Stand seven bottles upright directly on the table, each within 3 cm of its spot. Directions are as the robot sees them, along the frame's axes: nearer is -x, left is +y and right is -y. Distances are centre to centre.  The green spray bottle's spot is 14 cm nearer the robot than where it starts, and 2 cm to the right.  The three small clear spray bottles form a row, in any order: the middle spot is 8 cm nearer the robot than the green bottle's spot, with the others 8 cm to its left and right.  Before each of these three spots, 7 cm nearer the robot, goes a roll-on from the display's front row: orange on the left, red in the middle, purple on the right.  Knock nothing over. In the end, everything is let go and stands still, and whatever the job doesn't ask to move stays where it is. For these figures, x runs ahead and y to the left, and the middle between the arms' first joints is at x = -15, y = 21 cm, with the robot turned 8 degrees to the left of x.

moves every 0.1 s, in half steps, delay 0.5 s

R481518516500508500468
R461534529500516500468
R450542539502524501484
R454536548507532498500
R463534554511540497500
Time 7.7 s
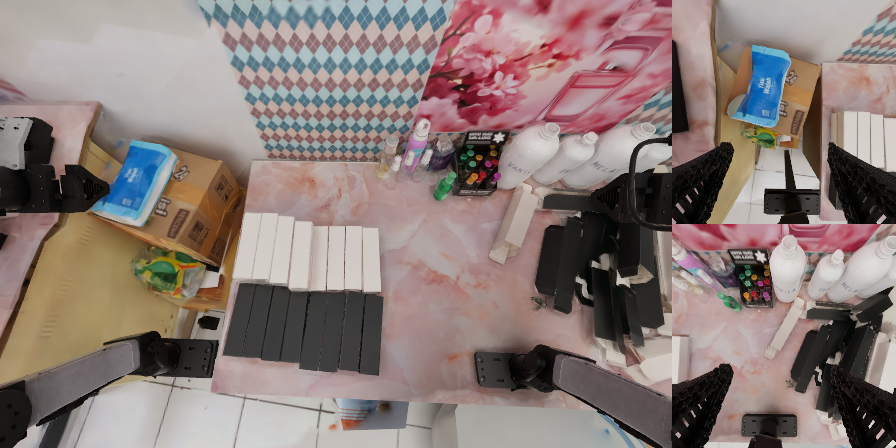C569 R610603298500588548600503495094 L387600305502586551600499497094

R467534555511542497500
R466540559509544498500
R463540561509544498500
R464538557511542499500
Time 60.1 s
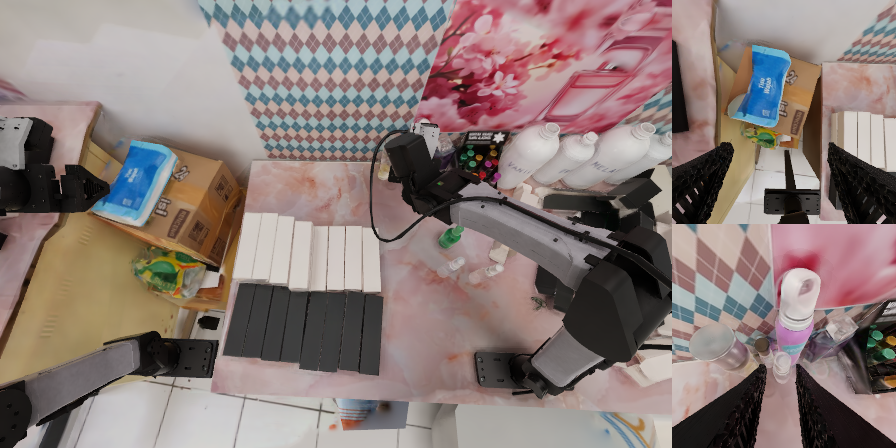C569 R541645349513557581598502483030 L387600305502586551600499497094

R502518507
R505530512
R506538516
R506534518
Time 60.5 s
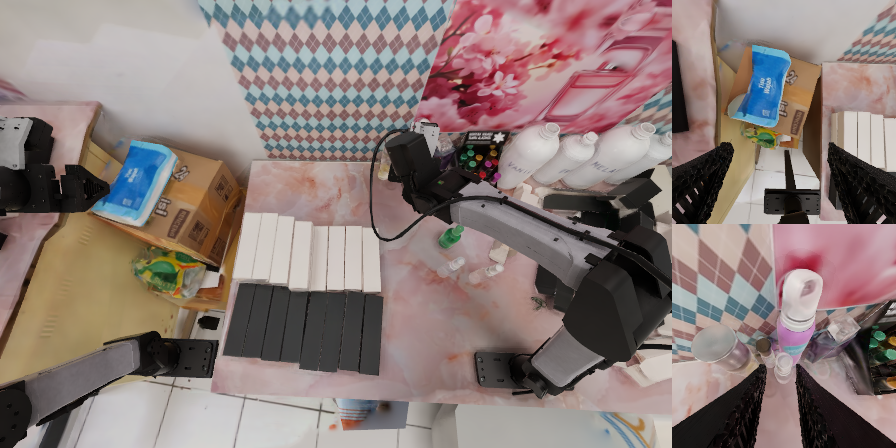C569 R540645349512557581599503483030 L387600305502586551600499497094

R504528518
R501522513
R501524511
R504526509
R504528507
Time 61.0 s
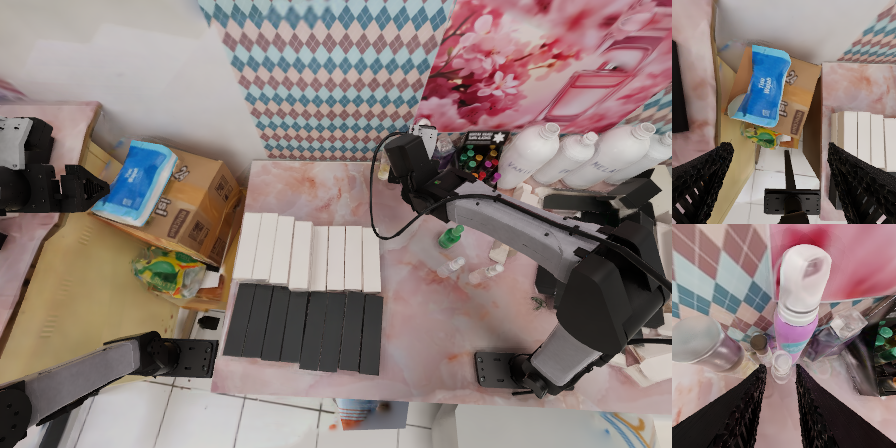C569 R541649350513559580598502482030 L387600305502586551600499497094

R507530506
R505524503
R504520501
R504514499
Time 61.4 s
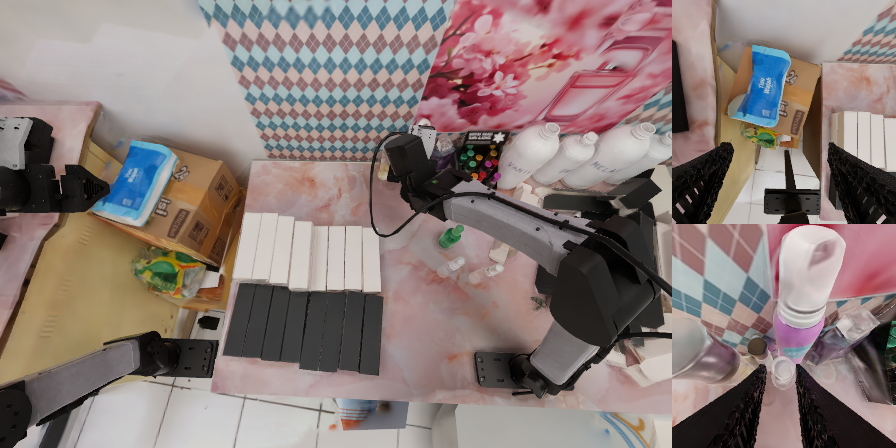C569 R541651352513558580598504482030 L387600305502586551600499497094

R504514499
R504514499
R505514497
R504512499
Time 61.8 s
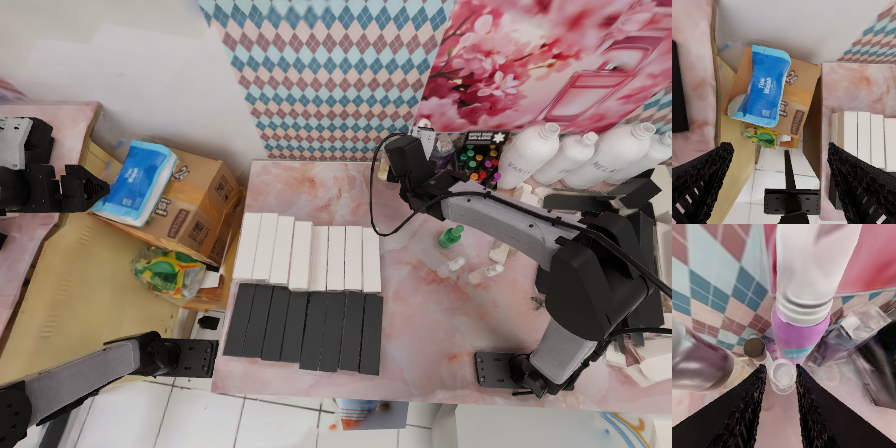C569 R541653353513558580598504482030 L387600305502586551600499497094

R502504501
hold
hold
hold
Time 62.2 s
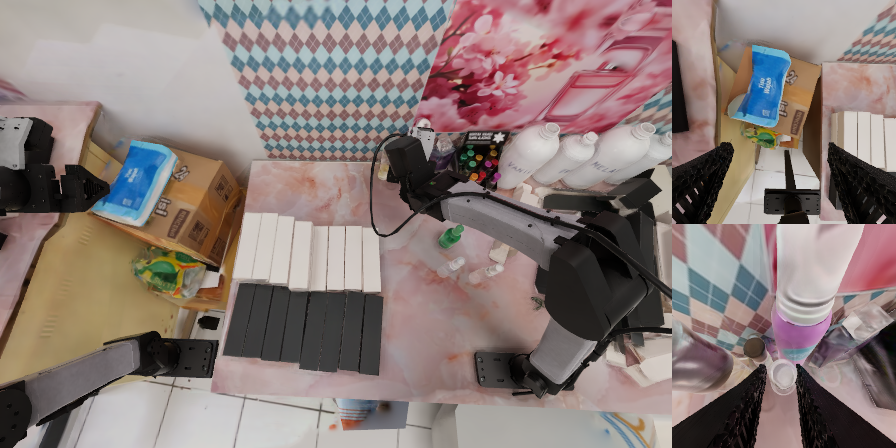C569 R541655353512558581598503482030 L387600305502586551600499497094

hold
hold
R501500498498502499479
R501500498498502499479
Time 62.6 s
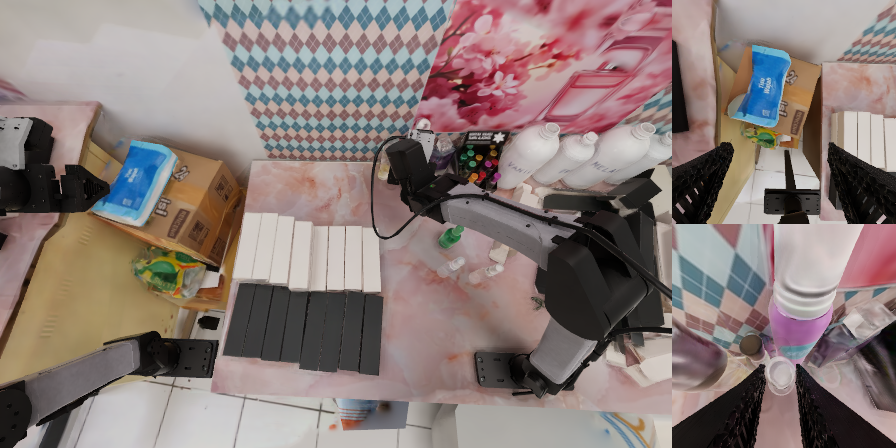C569 R542655353512557581599503483030 L387600305502586551600499497094

R501500498498502499490
R501500498498502499493
R501500498498502499493
R501500498498502499493
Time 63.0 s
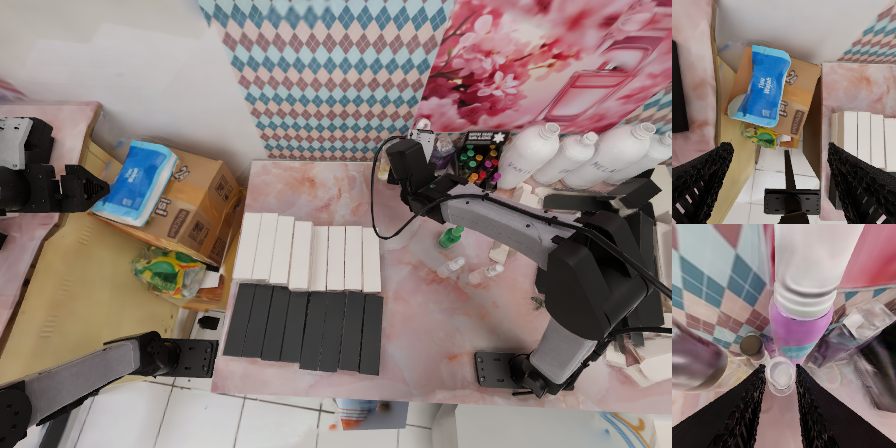C569 R542655353512557581599503483021 L387600305502586551600499497094

R502500499
R502500499
R500500500
R500500500
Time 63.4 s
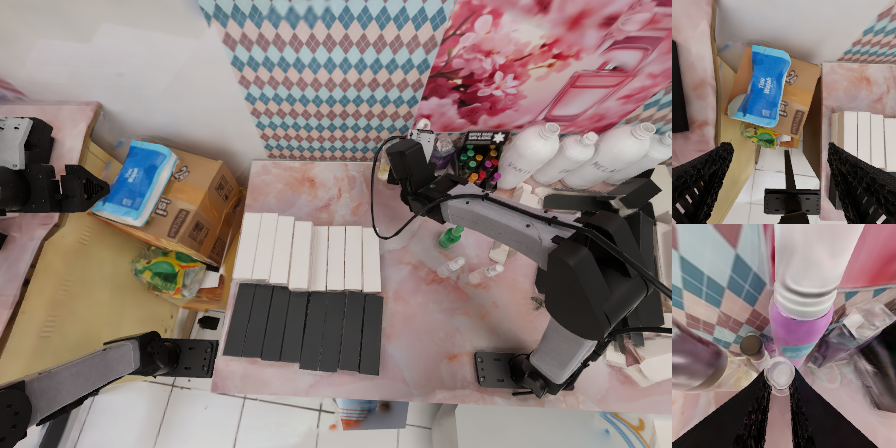C569 R542655353512557581599503483018 L387600305502586551600499497094

hold
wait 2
R500452500
R500404500
R499408502
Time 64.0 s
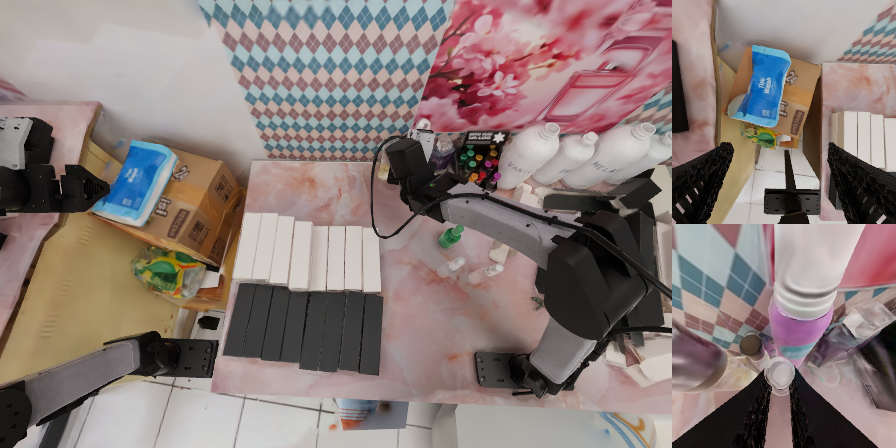C569 R542655353513558581598503483018 L387600305502586551600499497094

R500424500505500503490
R506450491
R506454493507500504490
R503448497509500504490
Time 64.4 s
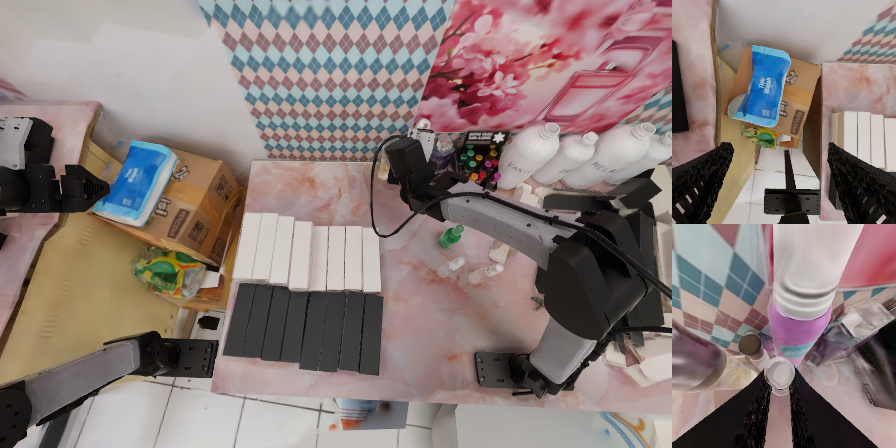C569 R542653353514560579598501482018 L387600305502586551600499497094

R502446501511500505490
R502450501511500505490
R502462501509500504490
R502482501
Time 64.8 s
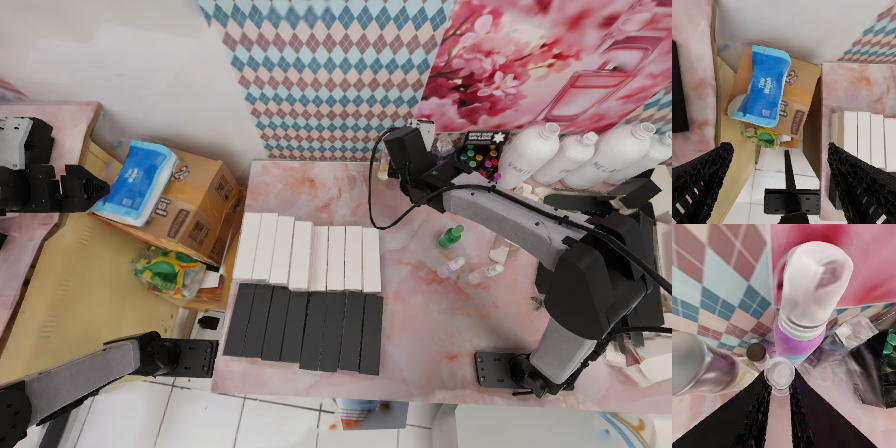C569 R541650353515561578598499482018 L387600305502586551600499497094

hold
R499510502
R499510502
R499510502
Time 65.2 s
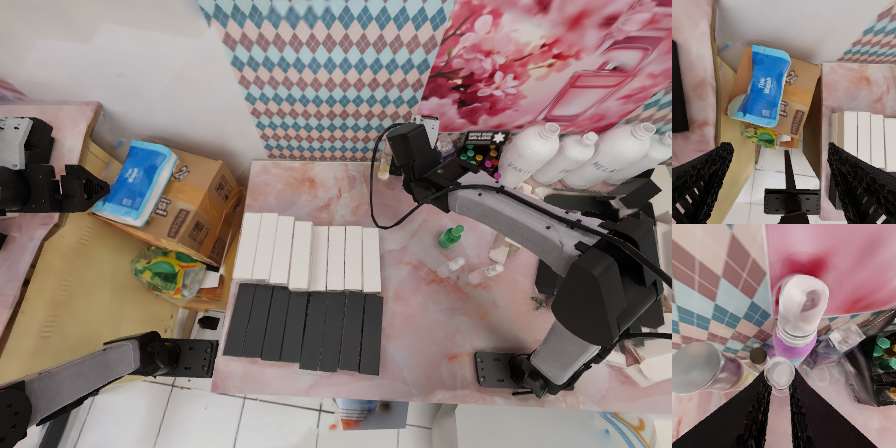C569 R542644353513558580598502482018 L387600305502586551600499497094

R499508502
R499508502
R499506502
R498506501
R499504502
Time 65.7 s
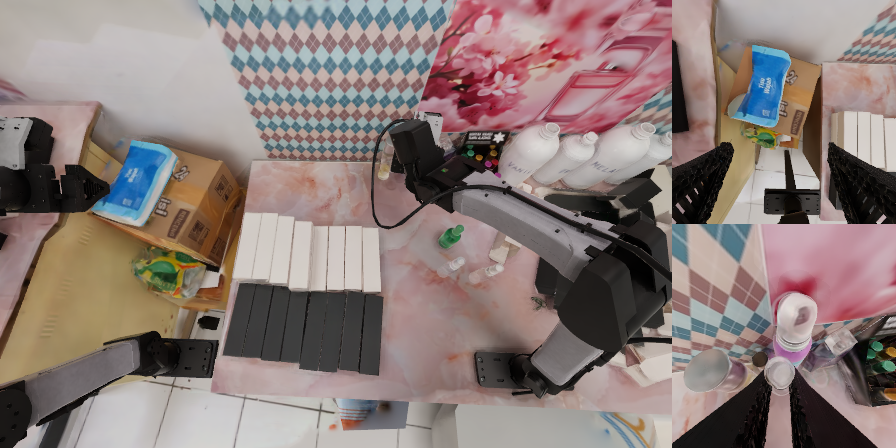C569 R542642353513558581598503482018 L387600305502586551600499497094

R499506502
R499506471
R499506440
R502500414
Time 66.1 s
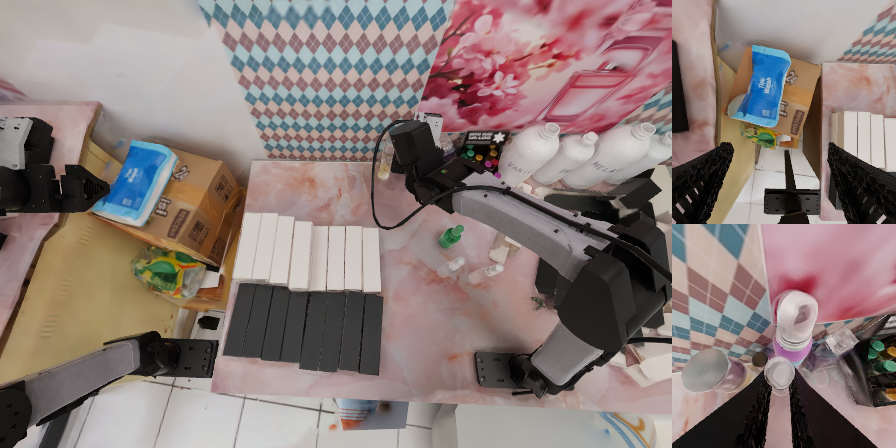C569 R542643353513557581598503482018 L387600305502586551600499497094

R493474434505500505490
R488458435510502509490
R496464431508504508490
R501480411504504507490
R497482433502504507490
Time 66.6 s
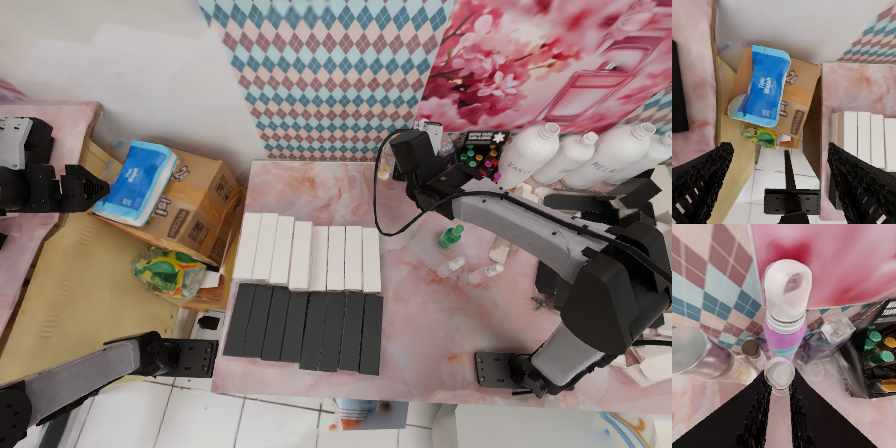C569 R544649346515560578598498483018 L387600305502586551600499497094

R501482432502504507490
R506486423501506504490
R509494403
R508492423
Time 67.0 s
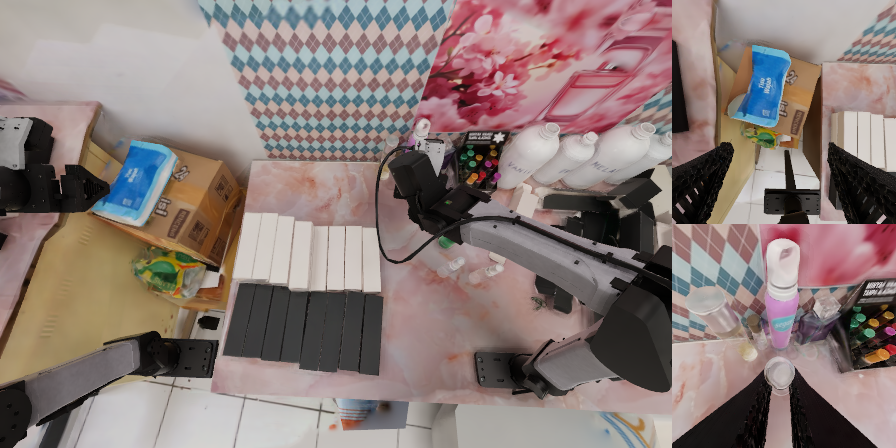C569 R542645335513558580599500484018 L387600305502586551600499497094

R514492423498506499490
R518498418497508497490
R518502399495506497490
R517500420497506497490
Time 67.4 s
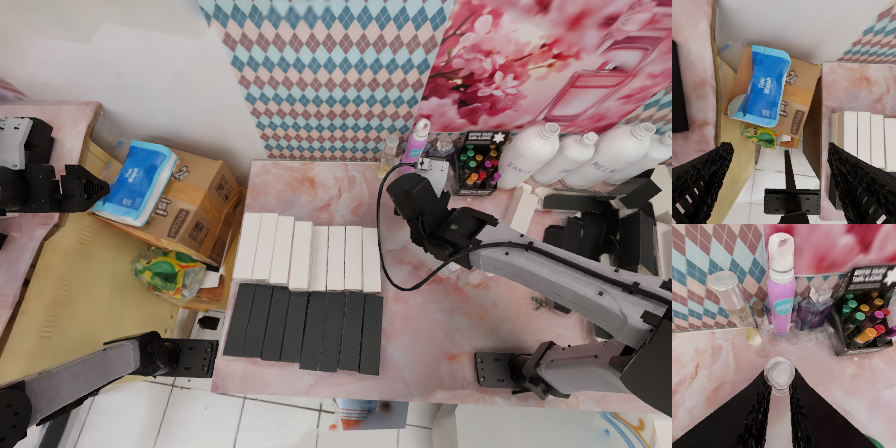C569 R541644325511557582599503485018 L387600305502586551600499497094

R525502422497508497490
R526504416497508495490
R524508401495506495490
R525504422495506495490
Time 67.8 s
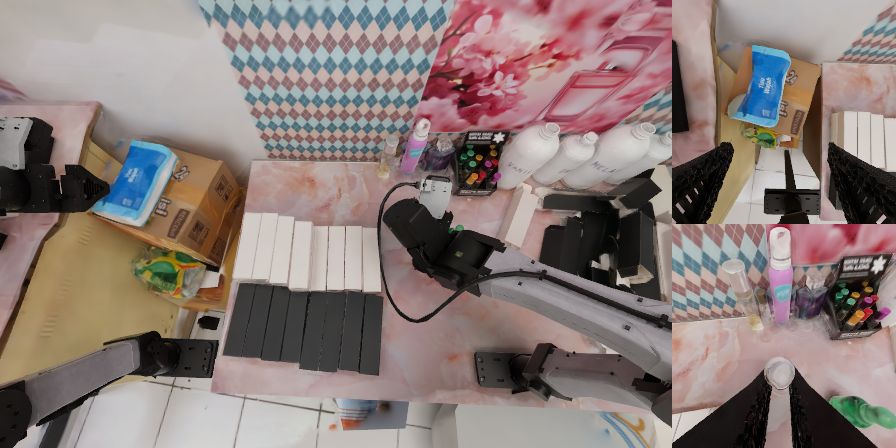C569 R540643313510556582599504485018 L387600305502586551600499497094

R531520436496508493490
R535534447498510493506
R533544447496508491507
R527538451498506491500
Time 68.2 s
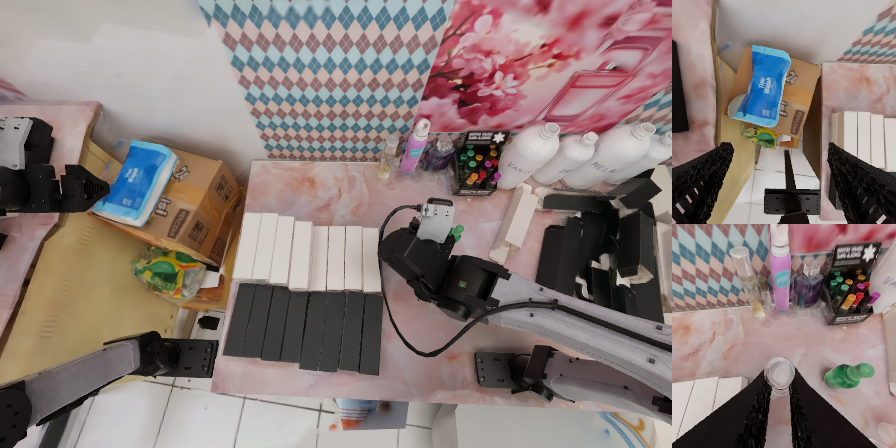C569 R539643301509556582599505486018 L387600305502586551600499497094

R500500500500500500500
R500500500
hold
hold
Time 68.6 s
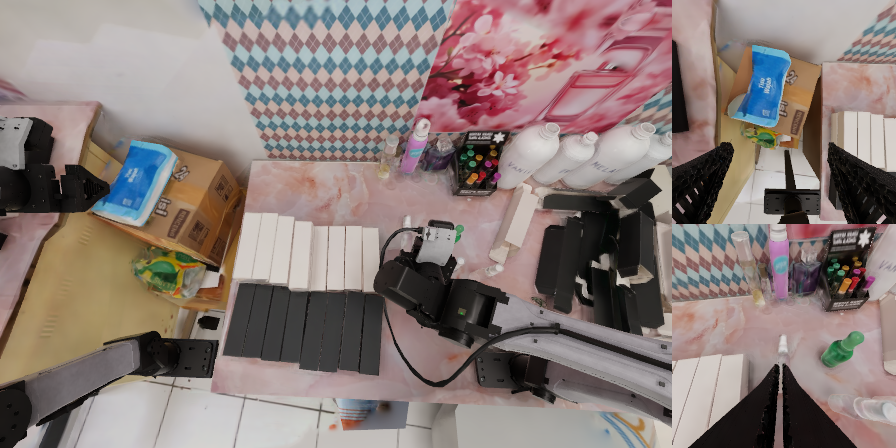C569 R539647293509557582599506485009 L387600305502586551600499497094

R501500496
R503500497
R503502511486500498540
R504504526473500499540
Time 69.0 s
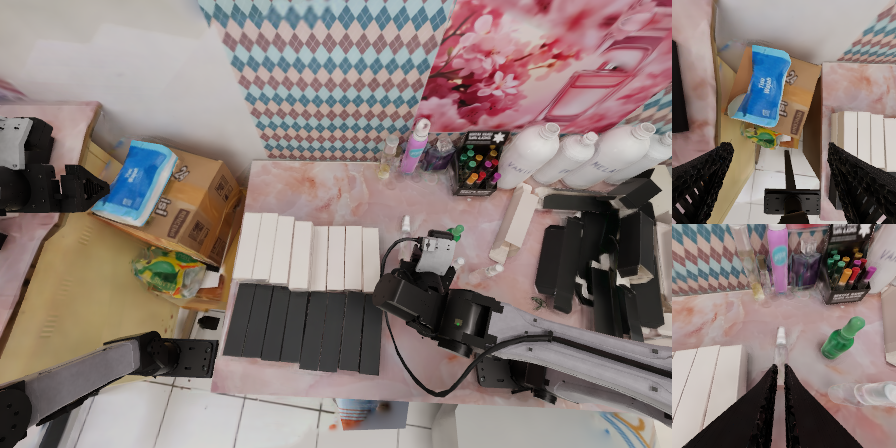C569 R539648292508556582599508485009 L387600305502586551600499497094

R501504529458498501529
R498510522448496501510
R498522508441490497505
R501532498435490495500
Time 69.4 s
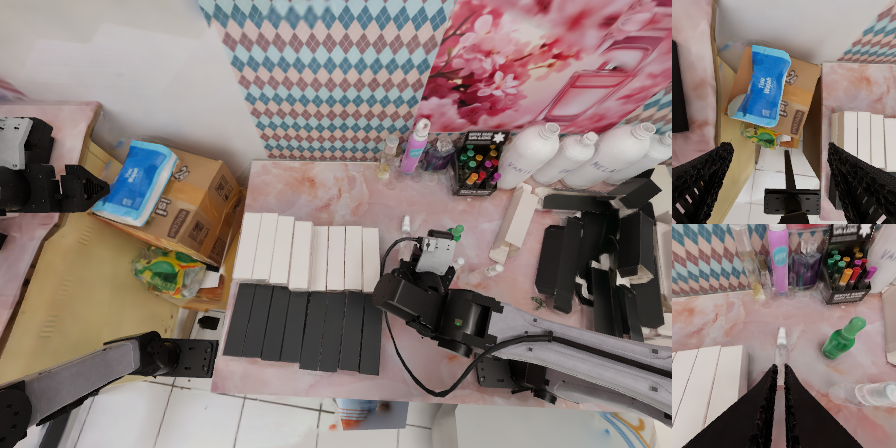C569 R539648292508557582599508485029 L387600305502586551600499497094

R504534493433488497500
R505532489432490499500
R506532487432490499500
R502532484432490500500
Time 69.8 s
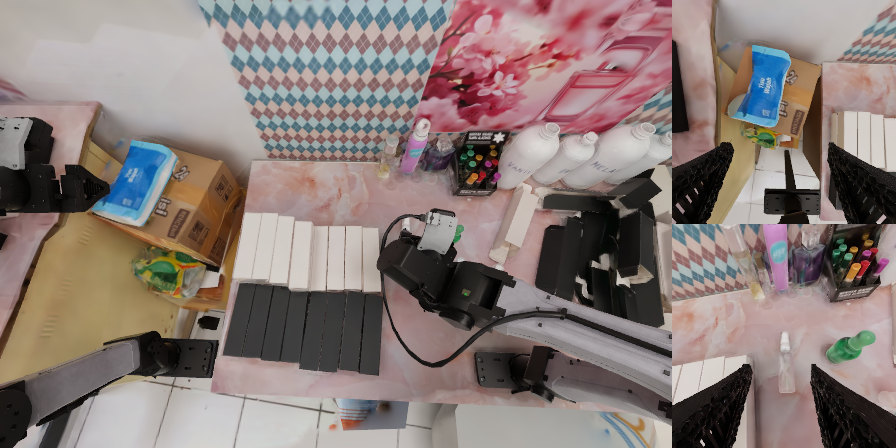C569 R538646299506569572597511481058 L387600305502586551600499497094

R503532480430490500500
R504530476429490502500
R505530474429490502500
R506528470429490502500
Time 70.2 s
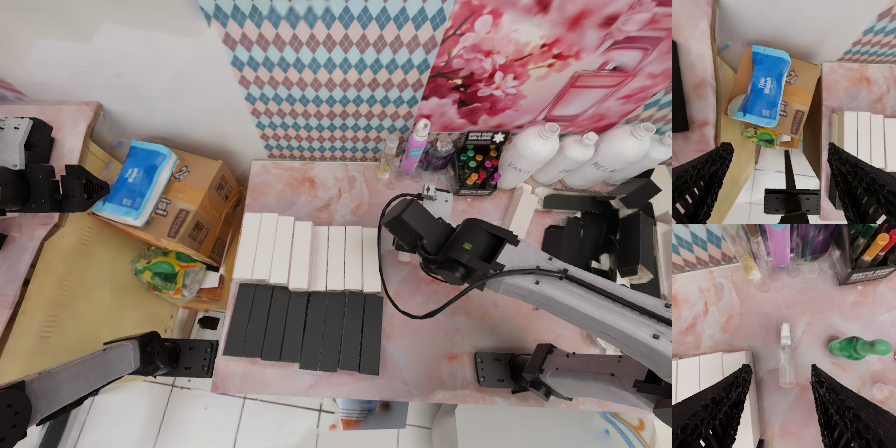C569 R538647303504586551598508479058 L387600305502586551600499497094

R507532467440492501500
R508532463452492500500
R508530461463494500500
R506524469469496500500
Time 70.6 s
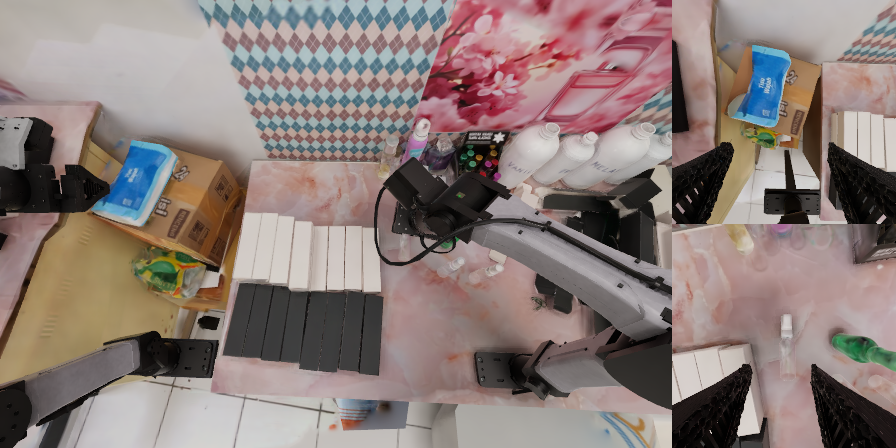C569 R538650307501596527598505479058 L387600305502586551600499497094

R504522478473498501500
R505522481475498502500
R505524481475498500500
R506518479479500501500
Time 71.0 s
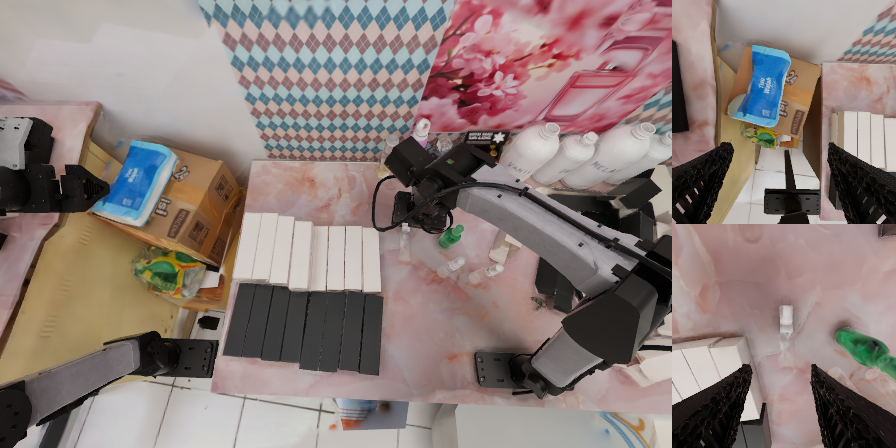C569 R538654307500600508598501482058 L387600305502586551600499497094

R504512478482500499500
R504508478484500500500
R504508478484500500500
R504508478484500500500
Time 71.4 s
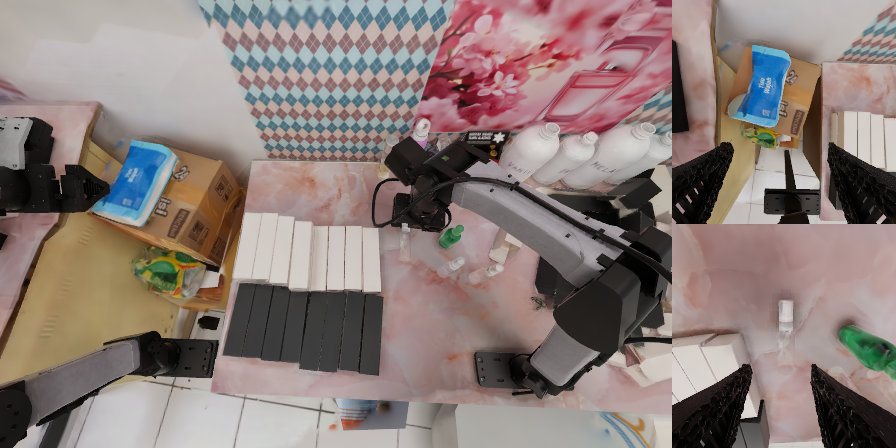C569 R538657307499600503598501482058 L387600305502586551600499497094

R504508478484500500500
R505506481486500498500
R504502486490500499500
R503500490
R501500496
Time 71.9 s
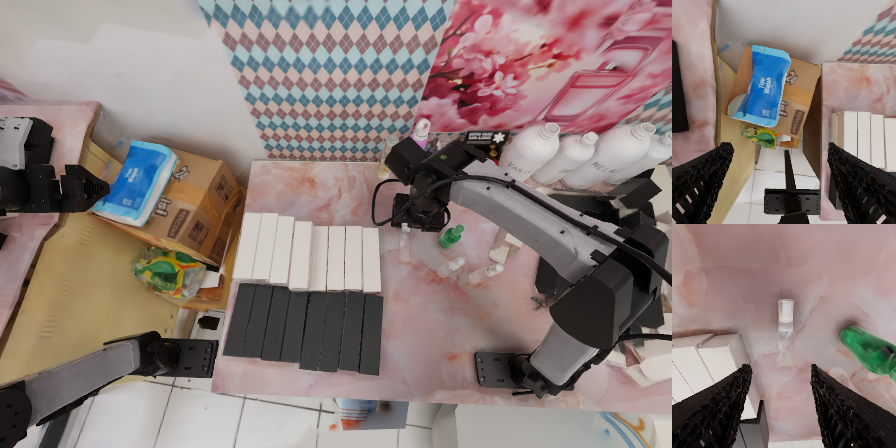C569 R538658307499600501598501482058 L387600305502586551600499497094

hold
hold
hold
hold
